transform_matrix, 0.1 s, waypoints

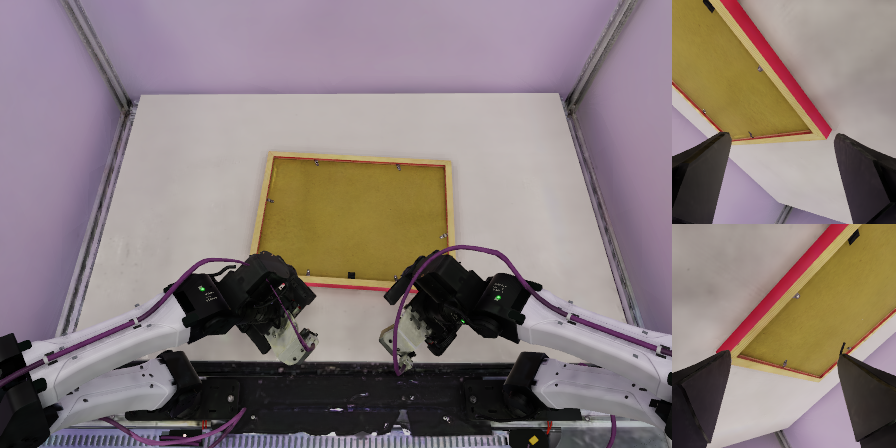R 178 -132 106, 34 38 -86, 56 65 51, 87. L 179 138 108, 35 -38 -86, -57 64 -51, 87. Camera -178 16 968, 50 1 -86, 0 -100 -1
right matrix: -0.752 0.564 0.340 0.178 0.659 0.650 0.379 -0.132 -0.007 0.509 -0.861 0.106; gripper: 0.087
left matrix: -0.744 -0.571 0.347 0.179 -0.668 0.640 -0.380 0.138 -0.005 -0.514 -0.858 0.108; gripper: 0.087

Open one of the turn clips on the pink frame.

right matrix: -0.752 0.564 0.340 0.179 0.659 0.650 0.379 -0.132 -0.007 0.509 -0.861 0.106
left matrix: -0.746 -0.566 0.350 0.181 -0.665 0.637 -0.389 0.137 -0.003 -0.523 -0.852 0.109
